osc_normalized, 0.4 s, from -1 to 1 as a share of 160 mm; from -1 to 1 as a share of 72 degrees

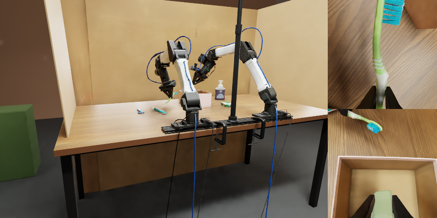R 464 -10 173, 18 61 -77, 98 -14 12, 20. L 419 188 89, -2 -32 -95, -66 -70 25, 10. Camera -877 726 337, 91 -34 -23, -35 -94 0

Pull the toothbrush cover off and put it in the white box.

[0.154, -0.028, -0.227, -0.057, 0.033, 0.001, 1.00, 0.128, 0.071, -0.062, 0.074, 0.042, 0.207, 1.00]
